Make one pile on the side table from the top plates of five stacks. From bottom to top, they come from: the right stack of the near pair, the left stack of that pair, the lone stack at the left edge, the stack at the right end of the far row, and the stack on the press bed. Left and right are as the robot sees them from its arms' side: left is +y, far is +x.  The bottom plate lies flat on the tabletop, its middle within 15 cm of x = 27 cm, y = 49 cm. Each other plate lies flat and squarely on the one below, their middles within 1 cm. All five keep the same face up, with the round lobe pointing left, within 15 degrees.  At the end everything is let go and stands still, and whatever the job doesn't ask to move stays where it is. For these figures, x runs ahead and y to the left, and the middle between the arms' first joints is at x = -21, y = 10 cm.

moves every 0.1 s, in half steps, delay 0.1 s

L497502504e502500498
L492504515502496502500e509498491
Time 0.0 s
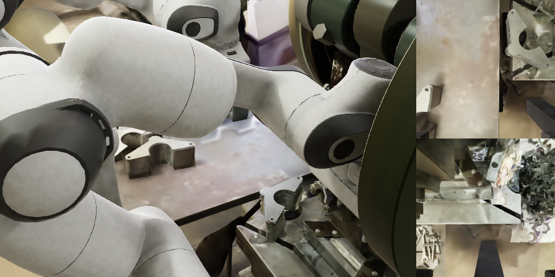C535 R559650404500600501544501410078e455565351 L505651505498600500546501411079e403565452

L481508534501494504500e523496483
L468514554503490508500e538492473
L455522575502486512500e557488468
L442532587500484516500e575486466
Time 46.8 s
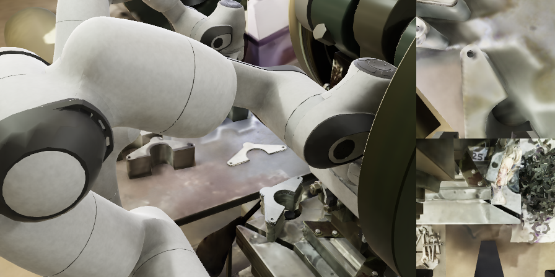C535 R559650404501600501544501410078e455565351 L515698603499600507479507402037e447584527

L492520511494504501500
L493520509494504501500
L495518507496504501500
L495516505496506501500
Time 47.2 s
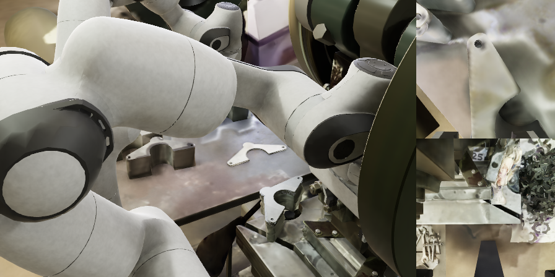C535 R559650404500600501544501410078e455565351 L514701605500600506479506402037e446587529

L497516504498506502500
L497514504498506502500
L499514504
L499514504
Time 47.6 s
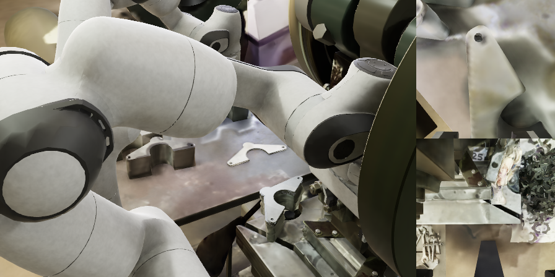C535 R559650404500600501544501410078e455565351 L513704606500600505479504402037e446588531

L500508502
L502504502502506502500
L502500502502506502500
L502498502502506502500
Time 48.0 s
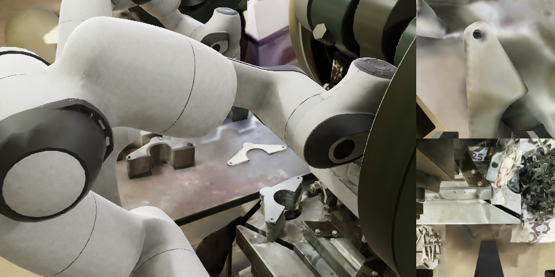C535 R559650404500600501544501410078e455565351 L513705606500600504480504402037e447589531

L500498502502506502500
hold
hold
hold
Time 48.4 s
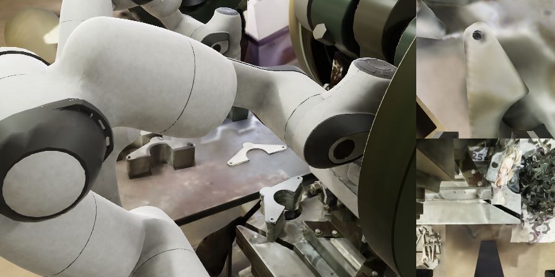C535 R559650404500600501544501410078e455565351 L513705606499600504478504402037e447589531

hold
hold
hold
hold
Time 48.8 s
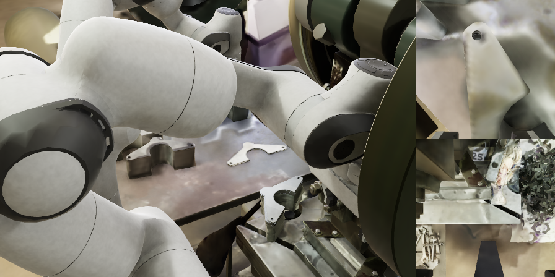C535 R559650404500600501544501410078e455565351 L513705606499600505477504403037e447589531

L500500500
L502504498
L502506498
L502510498
L502512498
L502512498
L502512498
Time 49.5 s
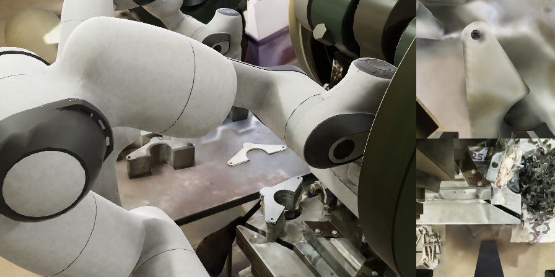C535 R559650404500600501544501410078e455565351 L513706606498600505476504403037e448589531

L502512498
L502512498
L502512498
L502508500
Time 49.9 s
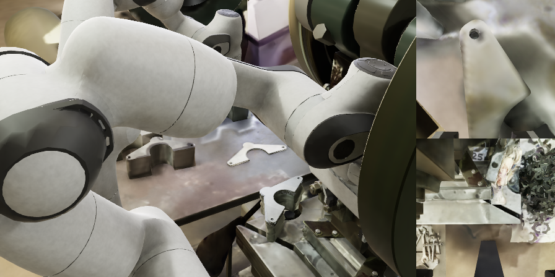C535 R559650404500600501544501410078e455565351 L513707606499600505476504403037e448590532

L502504500
hold
hold
hold
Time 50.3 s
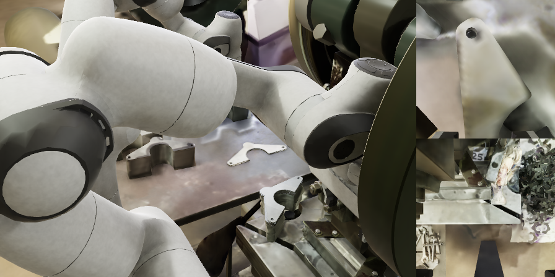C535 R559650404500600501544501410078e455565351 L513708606499600504476504403037e448590532

hold
hold
L502498500
hold
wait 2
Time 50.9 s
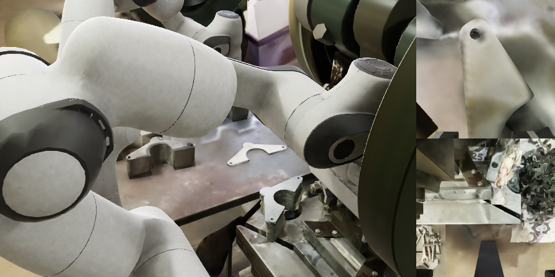C535 R559650404500600501544501410078e455565351 L514708606499600505477504403037e448590532

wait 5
L498500500500500500495
L498500500500500500495
L498500500500500500495
L498500500500500500490
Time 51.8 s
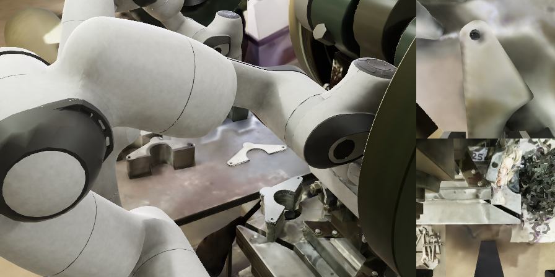C535 R559650404500600501544501410078e455565351 L514708606499600505477505403027e448590532

L498500500500500500490
L498500500500500500490
L498500500500500500495
L498500500500500500495
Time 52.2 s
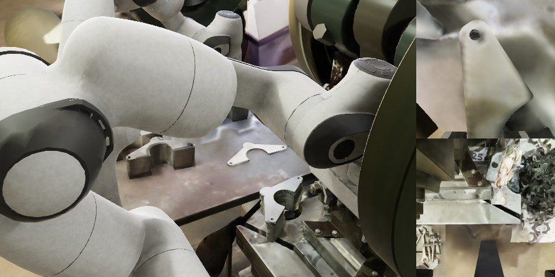C535 R559650404500600501544501410078e455565351 L514708606499600505477505403026e448590532

L498500500500500500495
L498498500500500500505
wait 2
L498484500
L498468500
L512460473498498500500
L526454445
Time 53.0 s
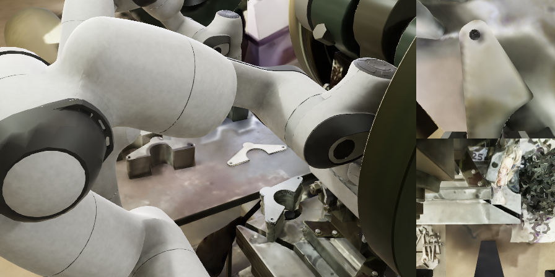C535 R559650404500600501544501410078e455565351 L514707606499600505477505403026e448590532

L532452428498496500500
L535462408498494502500
L532472399496494501500
L531480393496494501500
